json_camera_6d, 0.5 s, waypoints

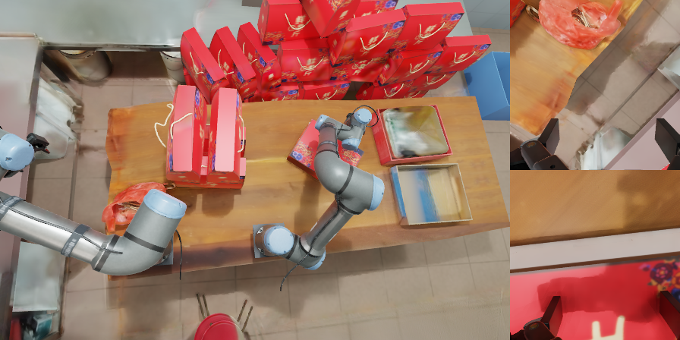R 457 -169 1542, -13 25 96, 81 59 -4, 88. L -719 -31 887, -14 25 96, -71 65 -27, 88. Camera 1515, 13 -25 -96
{"right": {"position": [0.457, -0.169, 1.542], "rotation": [0.572, -0.770, 0.283, 0.809, 0.586, -0.040], "gripper": 0.088}, "left": {"position": [-0.719, -0.031, 0.887], "rotation": [0.692, 0.716, -0.089, -0.709, 0.652, -0.270], "gripper": 0.088}}

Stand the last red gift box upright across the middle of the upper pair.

{"right": {"position": [0.459, -0.173, 1.546], "rotation": [0.539, -0.793, 0.284, 0.831, 0.555, -0.030], "gripper": 0.088}, "left": {"position": [-0.719, -0.031, 0.887], "rotation": [0.693, 0.715, -0.088, -0.708, 0.653, -0.270], "gripper": 0.088}}
